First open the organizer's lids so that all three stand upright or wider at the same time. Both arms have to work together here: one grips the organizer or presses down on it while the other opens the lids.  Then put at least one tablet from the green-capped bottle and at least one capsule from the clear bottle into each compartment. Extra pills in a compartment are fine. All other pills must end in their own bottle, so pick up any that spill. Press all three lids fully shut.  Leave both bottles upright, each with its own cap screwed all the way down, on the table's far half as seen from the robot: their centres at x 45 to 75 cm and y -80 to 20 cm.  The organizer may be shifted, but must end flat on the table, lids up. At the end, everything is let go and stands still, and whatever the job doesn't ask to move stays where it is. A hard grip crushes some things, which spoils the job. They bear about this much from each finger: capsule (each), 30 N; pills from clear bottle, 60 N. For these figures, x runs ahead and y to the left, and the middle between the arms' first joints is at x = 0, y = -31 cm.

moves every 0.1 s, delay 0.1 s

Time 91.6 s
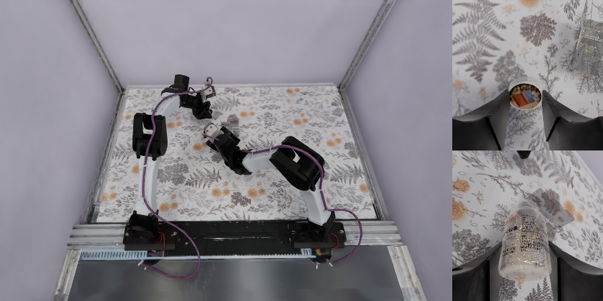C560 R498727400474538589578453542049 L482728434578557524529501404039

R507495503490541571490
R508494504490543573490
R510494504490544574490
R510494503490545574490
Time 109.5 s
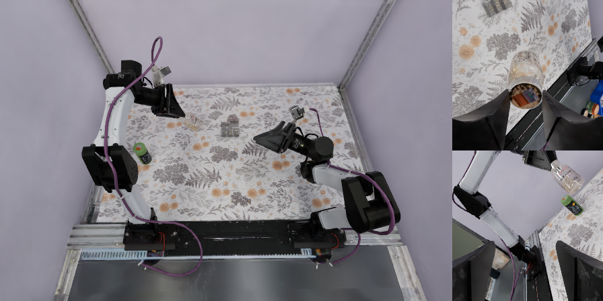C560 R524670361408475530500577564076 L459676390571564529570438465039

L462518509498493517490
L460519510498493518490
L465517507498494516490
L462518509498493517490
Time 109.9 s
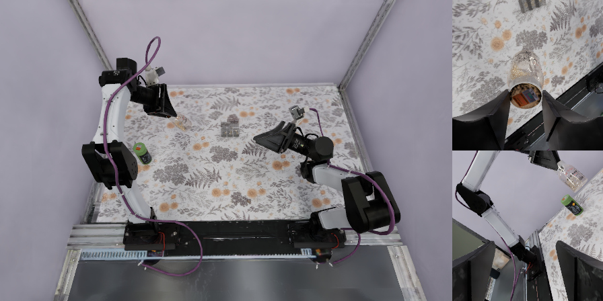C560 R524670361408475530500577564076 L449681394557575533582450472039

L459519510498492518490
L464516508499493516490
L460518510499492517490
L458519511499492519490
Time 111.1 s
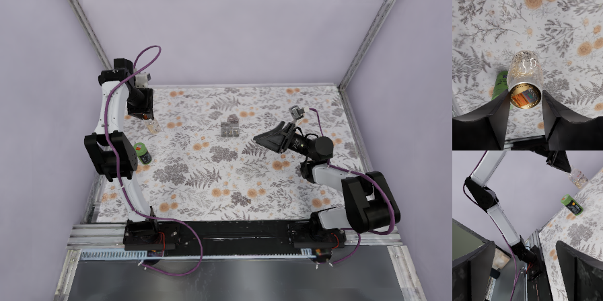C560 R524670361408475530500577564076 L421696403507593535600494495039

L456518518502496506490
L453519520503498504490
L463514516503500503490
L466515516503502503490
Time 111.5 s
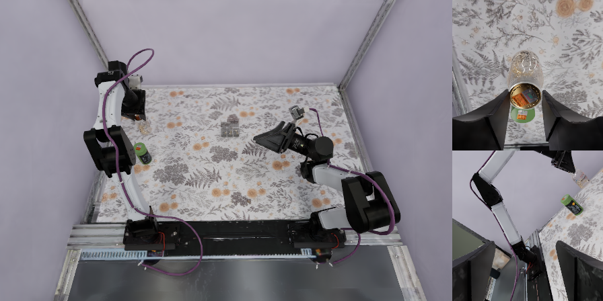C560 R524670361408475530500577564076 L410703407500594534600499502039

L467515517504503502490
L462519520504503502490
L467516516504503501490
L470518514503503501490
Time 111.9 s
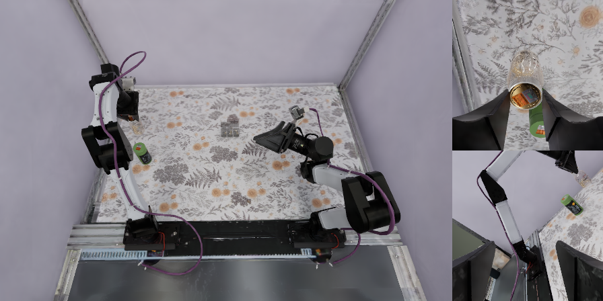C560 R524670361408475530500577564076 L400708410498594534600501503039

L477515513503504500490
L479514515504505500490
L481511513504504500490
L483511509503503499490
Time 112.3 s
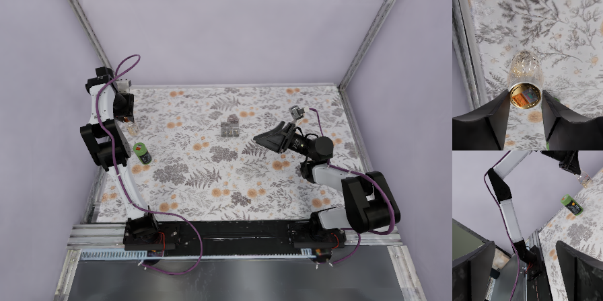C560 R524670361408475530500577564076 L394714413497594534600502503039

L486509508503503499490
L487508509504503499490
L489508508504503500490
L490508506503503500490
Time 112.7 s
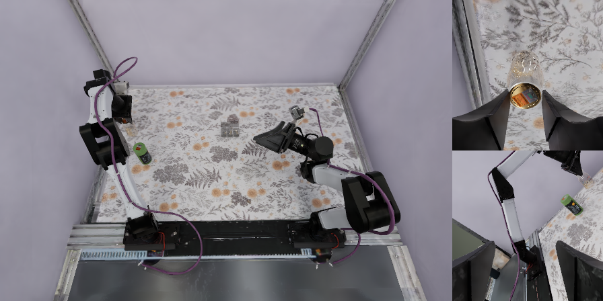C560 R524670361408475530500577564076 L390718415497594534600502502039

L492508505503503500490
L493511503502503499490
L493513502501503499490
L494514500
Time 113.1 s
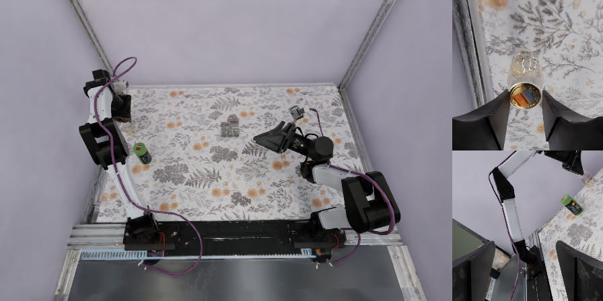C560 R524670361408475530500577564076 L389718416497593536600503502039

L495514498
L496512497
L497510497
L497510497
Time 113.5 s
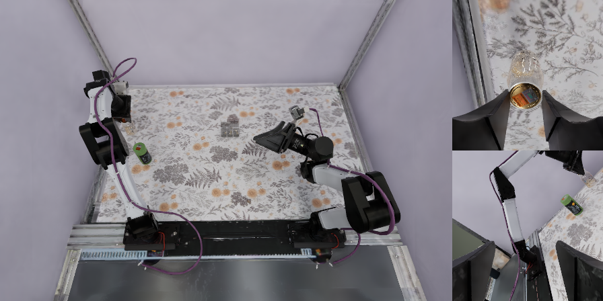C560 R524670361408475530500577564076 L388719417496593537600503502039

L497509496
L497508497
L498506498
L500502500
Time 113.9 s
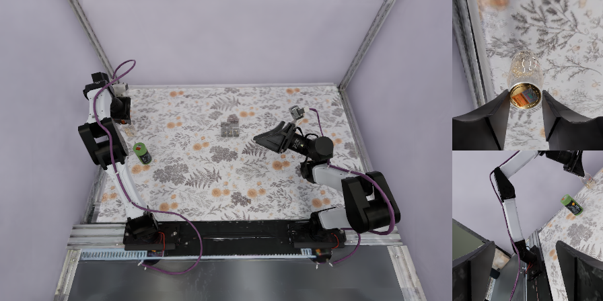C560 R524670361408475530500577564076 L387721416498593536600502500039

L502501500
L502501500
L502501500
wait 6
L501501499500500500518
L500501499500499500518
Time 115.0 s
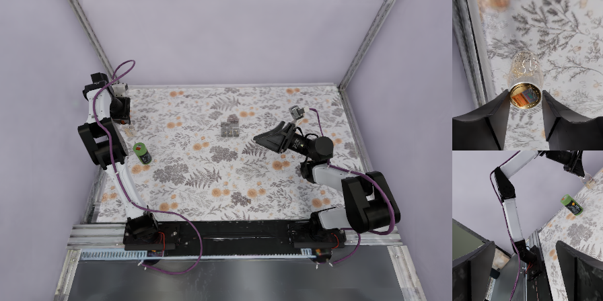C560 R524670361408475530500577564076 L387721416498593537600502500039

L500500499500499500531
L500493500500499500517
L499484502501499500511
L498477502
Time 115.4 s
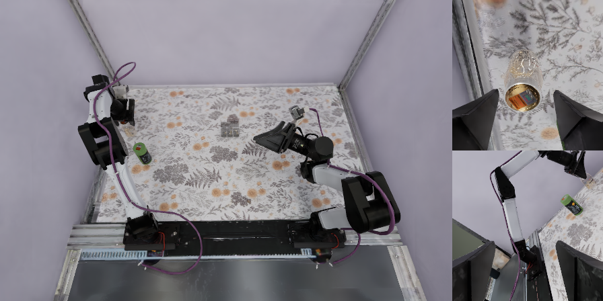C560 R524670361408475530500577564076 L388723415499593536600501499069

L499465502
L500457500
L511467485499507500500
L521480469497513499500
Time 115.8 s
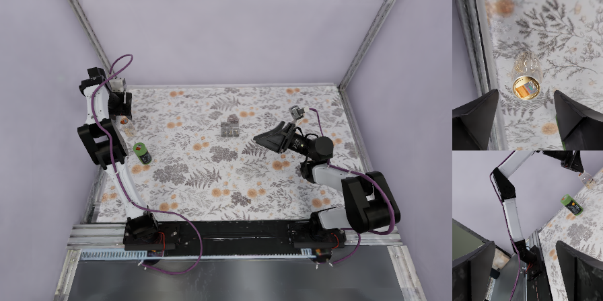C560 R524670361408475530500577564076 L387714418498592540600503499069

L523492464495514499500
L523481465500517500500
L523471470505520502500
L520472475505518502500
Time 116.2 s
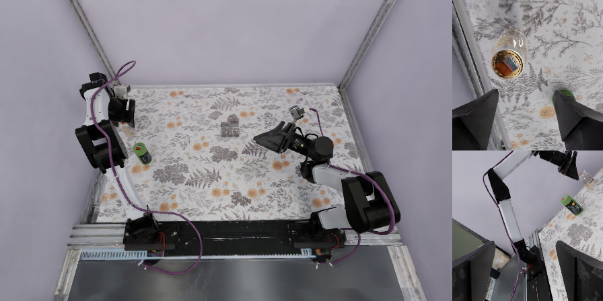C560 R524670361408475530500577564076 L392716407505595532599499488069

L521472476506519502500
L522476475506521502500
L520483475504518501500
L522482472504519501500
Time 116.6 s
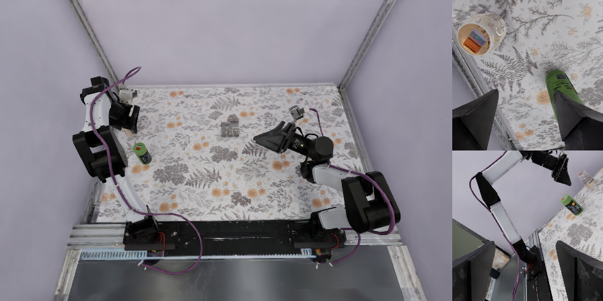C560 R524670361408475530500577564076 L399712398510594532596499471069

L522481473505520501500
L520484473503518500500
L519486476503515500500
L517489479503511500500
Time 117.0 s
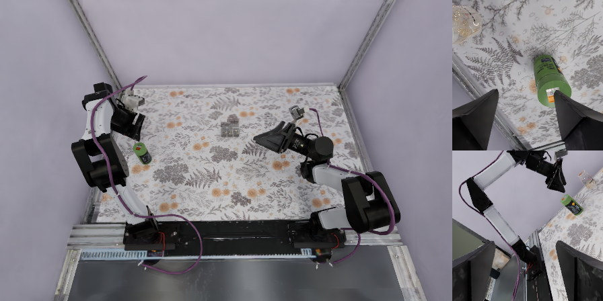C560 R524670361408475530500577564076 L404710391515593532590500456069

L517495477501508500500
L515493481502506500500
L511491489503505501500
L508493494504503501500
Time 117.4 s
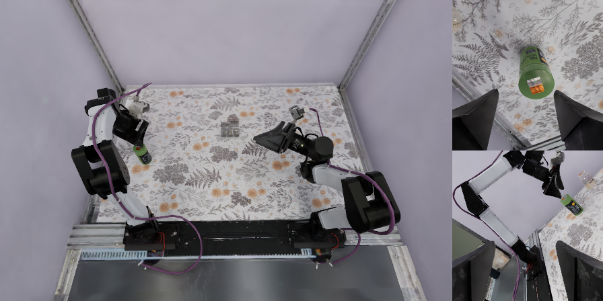C560 R524670361408475530500577564076 L409710384518594530586499450069

L506495496504502500500
L505498495503502500500
L504498496503501500500
L505497497503501500500
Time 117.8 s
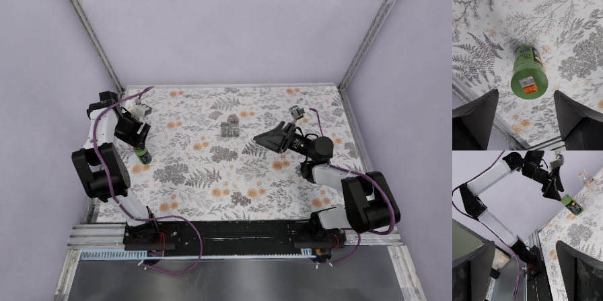C560 R524670361408475530500577564076 L410712382519594530586499449069

L504496498503501500500
L504493499503501500500
L503491500503501500500
L503490500503501500500
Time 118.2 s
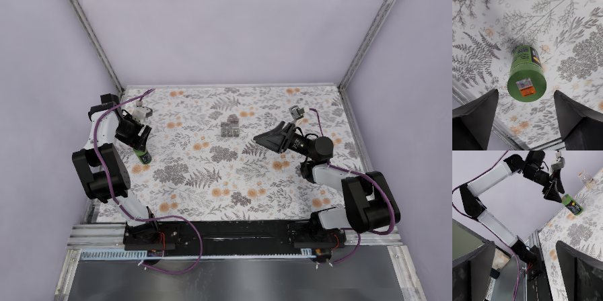C560 R524671361408475530500577564076 L411714381519594530586499448069

L503490500503501500500
L503490499503501500500
L503491499
L503494499
L502499499
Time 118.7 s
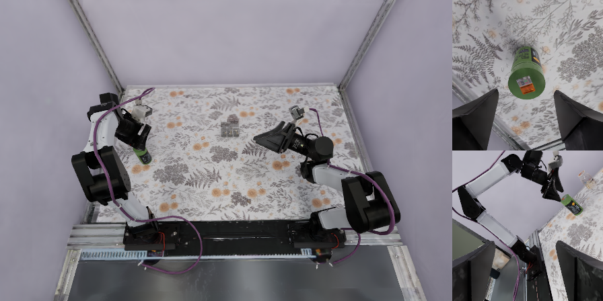C560 R524671361408475530500577564076 L411711382518593533585502448069

L501502498
L500503498
L500503498
L500502498
L500502498
L500502498
L500502498
L500502498
L500502499
L500502499
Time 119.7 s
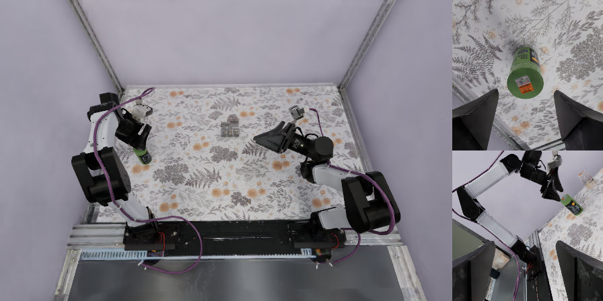C560 R524671361408475530500577564076 L412711381519592533585502448069

hold
hold
L499508500
L499513501
L499515502
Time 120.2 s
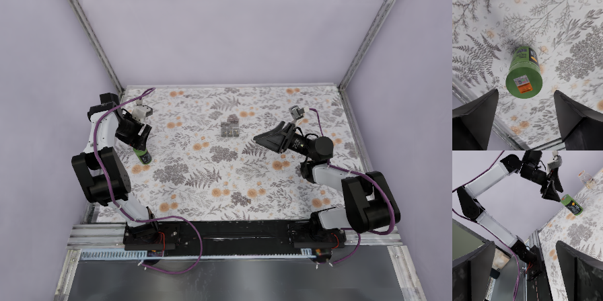C560 R524671361408475530500577564076 L412712381519593532585501448069

L498511506
L497508509503500502500
L497507510504500502500
L497509509503500502500
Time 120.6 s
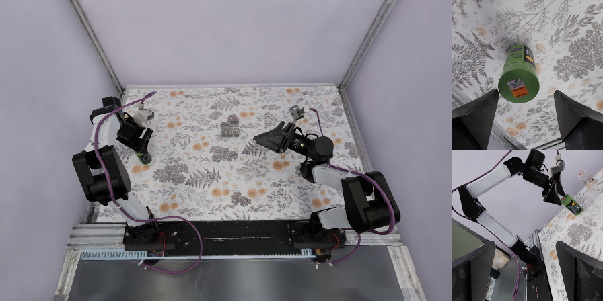C560 R524671361408475530500577564076 L412715379520593530585499448069

L497508509503500502500
L497507509503500502500
L497507509503500502500
L497505508503500502500
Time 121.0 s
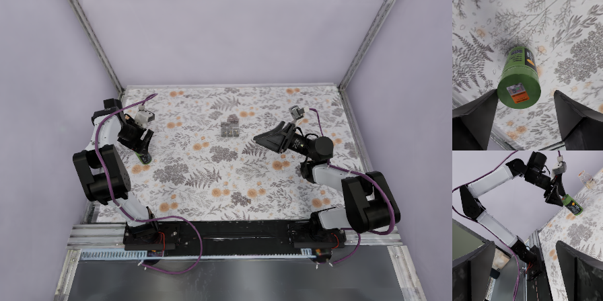C560 R524671361408475530500577564076 L412718379520593530585499448069

L497503508503500501500
L497502508503500502500
L497501508503500502500
L497501508503500501500
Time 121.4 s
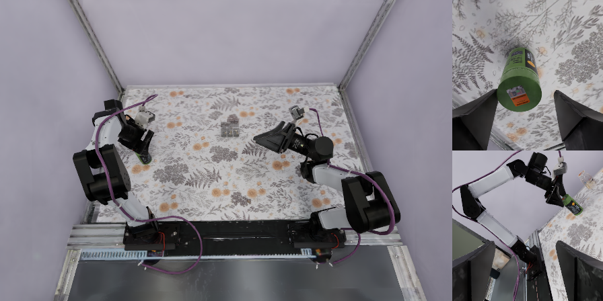C560 R524671361408475530500577564076 L412719380520593530585499447069

L497501507
L498500506
L498500504
L499500502
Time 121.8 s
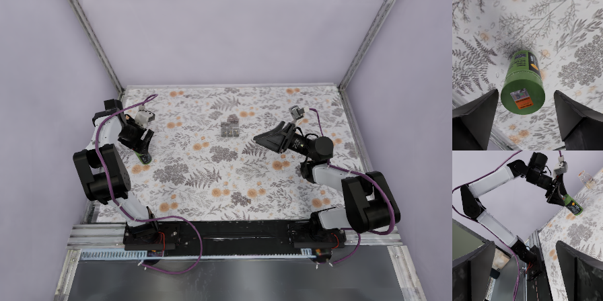C560 R524671361408475530500577564076 L412719381519593532585501447069

hold
hold
hold
hold
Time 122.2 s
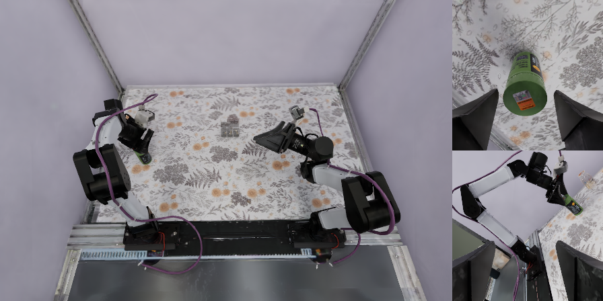C560 R524671361408475530500577564076 L412719382519593533585501447069

L500500499499500500460
L500500499499500500460
L500500499499500500460
L500500500499500500460
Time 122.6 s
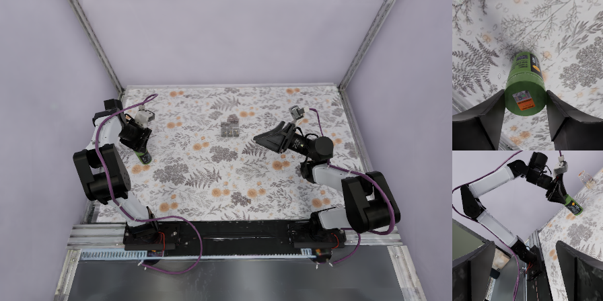C560 R524671361408475530500577564076 L412719382519593533585501447049

L500500500499500500460
L500500500499500500460
R500500501 L500493500
R501500501 L500485500
R501500501501500500500 L506472499
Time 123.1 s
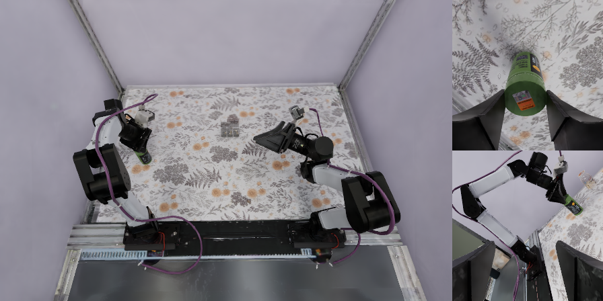C560 R524671361408475530500577564076 L412719382519593532585501447049

L513459498
R500499499503500500500 L518450499
R500498499503500499500 L526449497501500495490
R500499499503500499500 L531450493500499490490
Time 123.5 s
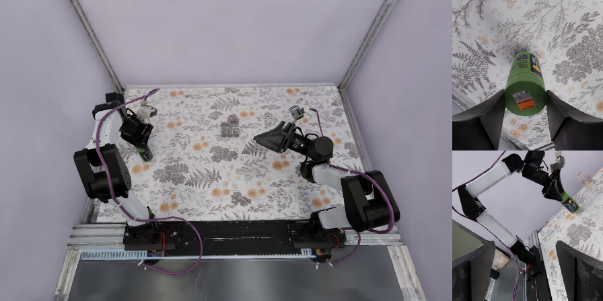C560 R524671361408475531500577564076 L415712382520593529583499445049

L528456491500498488490
R500499499503500499505 L535458490499499483490
R500499499503500499505 L541458490498500479490
L539461492499501480490
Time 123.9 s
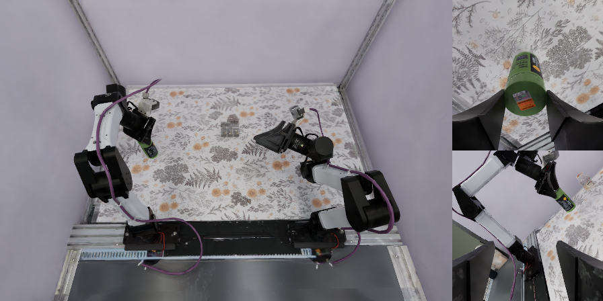C560 R524671362408475531501576565079 L422703382529592527582491444049

L543462492498501478490
R500499499502500500500 L545466491496502477490
L542470491495501479490
L545468492496502477490
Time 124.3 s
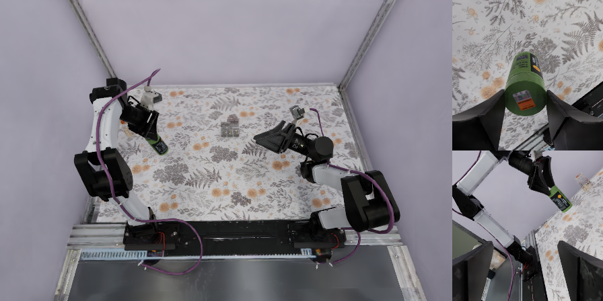C560 R524671362408475531502575567080 L432695381544586525578477442049

R501499499502500500500 L547466491495501476490
L542468492496501478490
R501500499502501499500 L545466493496501477490
L547465492496502475490
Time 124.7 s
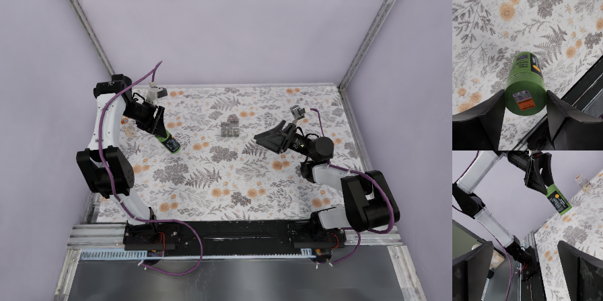C560 R524671361408474530502573568080 L443689380558579520571463441049

L543467493496501477490
R500502500500501499505 L546465493496502476490
R500503501500501499505 L547464493495502475490
R500503501 L543465493496501477490
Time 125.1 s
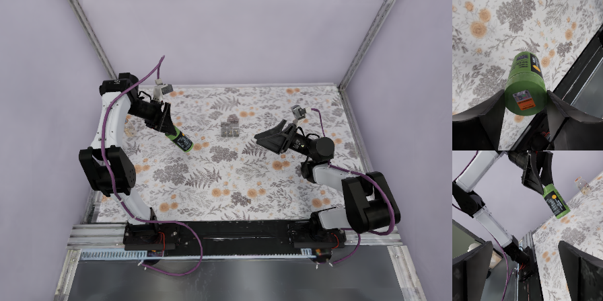C560 R524670361408474530502571570083 L453684379571569516562450440049

R500502501 L545463494496502475490
L547462495497501474490
L542464496498501476490
R500501500501500500500 L545464494498502474490
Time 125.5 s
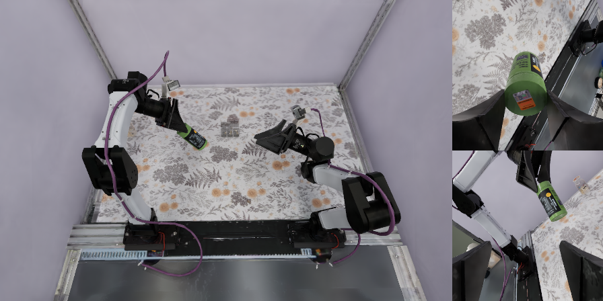C560 R524671361408475530503572570085 L465679378582557511551437442049

L545462493498503473490
L540462492499503475490
R500500500502501500500 L542457491500503475490
L540455491501503475490
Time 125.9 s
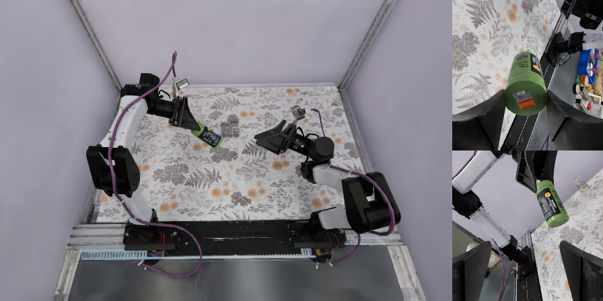C560 R524671361408475530503572570085 L477677377590543507539426445049

R501500500503501500500 L538456491501504475490
L527458493503504480490
L522460495504504482490
L518463495504504484490
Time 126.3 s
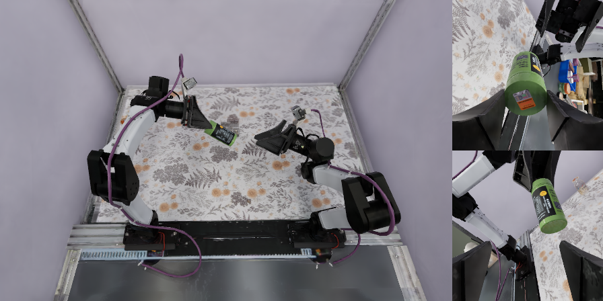C560 R524671361408474530504570571085 L488673376596528505527419448049

L518466491504504485490
R500501502 L517466489504505486490
R500501502 L514466490505505488490
R500501502 L511467490506504489490
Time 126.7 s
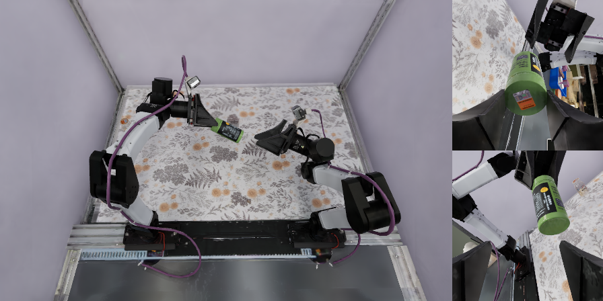C560 R524671361408474530504569572085 L493671377598519505519415450049

R500501502 L509469490506504490490
R500501502 L508472488506504490490
R500501502500501500500 L508472488506504491490
L505473489506504492490
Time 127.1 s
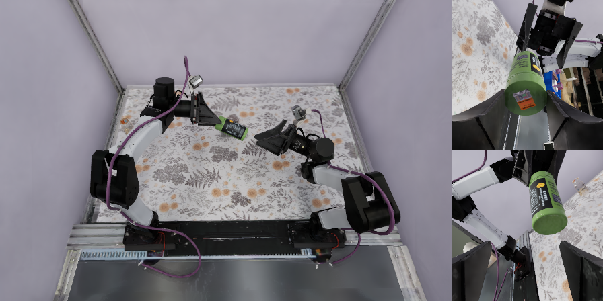C560 R524671361408474530504569572085 L496669377599513504513414451049

L502474489507503494490
L500476490507503495490
L499480490506502496490
L498481489505502497490
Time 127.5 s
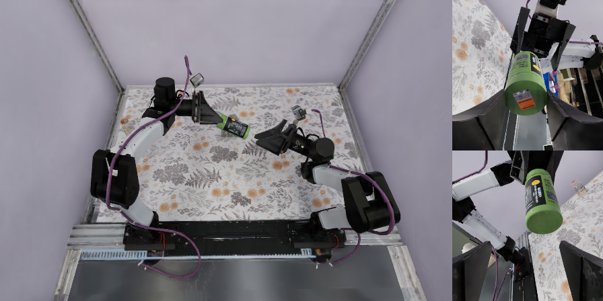C560 R524671362409474531504569572085 L497667377599510503510414450049

L498483489505502497490
L499483490505502498490
L499488493504502498490
L500495497
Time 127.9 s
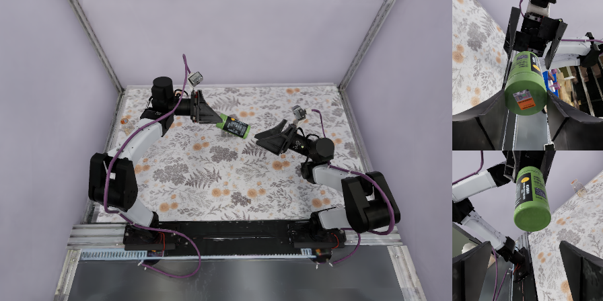C560 R524671362409474531504569572085 L497663375600507502507416446049

hold
L501503503
L500503503
L500503503
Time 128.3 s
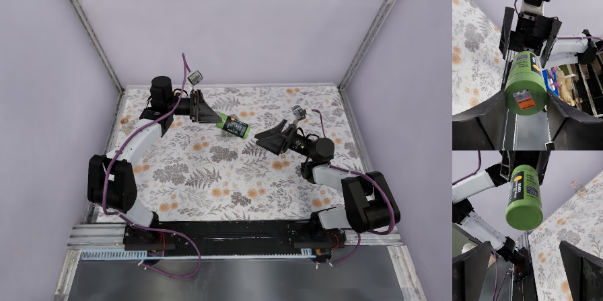C560 R524671362409474531504569572085 L497662374600506501506417445049

L501503503
L501503503
L500503503
L500503503
L500503503
L500502502
L500501502
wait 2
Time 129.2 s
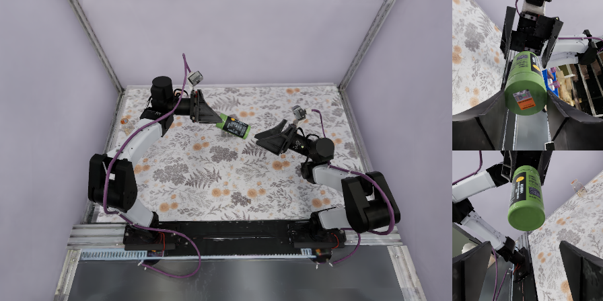C560 R524671362409474531504569572085 L497662374600507501506416445049

R489497503
R479494506
R480494506
R478488510
R481484513503502501500
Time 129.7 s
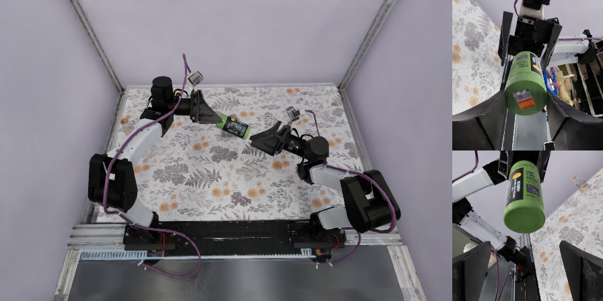C560 R520672362408476531504571570085 L497663374600507501506416446049

R479482512503501501500
R484484509503501501500
R487485509503501501500
R489485508504501501500
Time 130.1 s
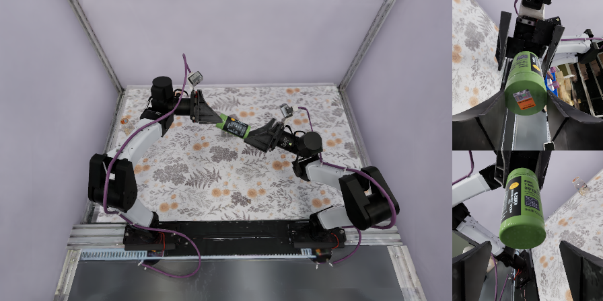C560 R515671364408476532505572570085 L497663374600507501507416446049

R488483507504500501500
R488483506504500501500
R490483505505500502500
R490484505505500502489
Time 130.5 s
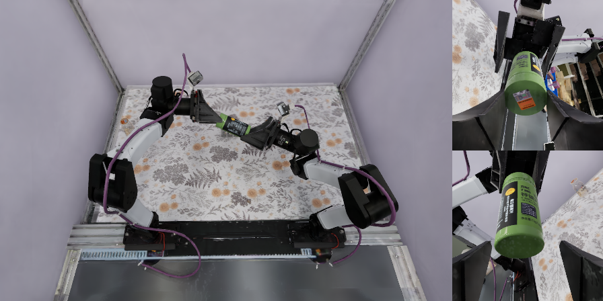C560 R512671365408477532506572569085 L497662374600507501506416446049

R489484504504500502489
R490482504505499502492
R492481502505499502500
R495483502505499502500
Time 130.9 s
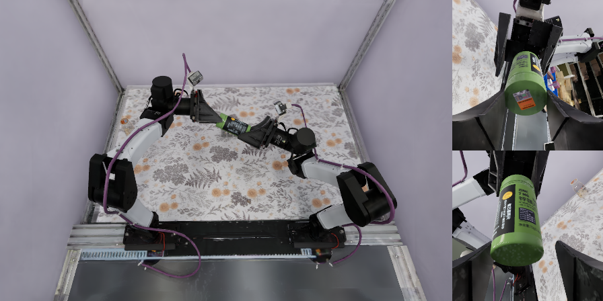C560 R510671366408477533507572569075 L497662374600507501506416446049

R496485501505499502500
R496484500505499502500
R496484500505499502500
R497485500505499502500
